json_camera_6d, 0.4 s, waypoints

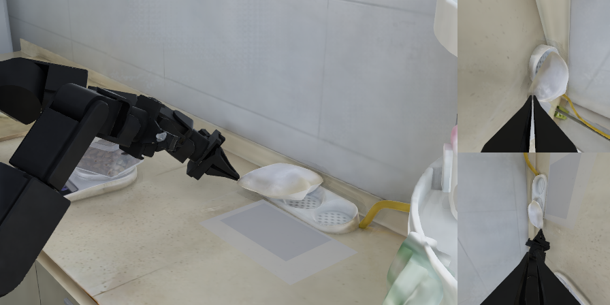R -93 -24 1141, 68 24 69, -38 92 5, 12. L 12 49 1362, 78 57 25, 63 -72 -29, 2. Camera 621, 0 -92 -39
{"right": {"position": [-0.093, -0.024, 1.141], "rotation": [0.622, 0.298, -0.724, -0.383, 0.923, 0.051], "gripper": 0.012}, "left": {"position": [0.012, 0.049, 1.362], "rotation": [-0.014, -0.386, 0.922, 0.627, -0.722, -0.292], "gripper": 0.002}}

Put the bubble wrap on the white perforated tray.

{"right": {"position": [-0.093, -0.024, 1.141], "rotation": [0.623, 0.299, -0.723, -0.382, 0.923, 0.052], "gripper": 0.014}, "left": {"position": [0.008, 0.065, 1.368], "rotation": [-0.017, -0.387, 0.922, 0.640, -0.712, -0.287], "gripper": 0.000}}
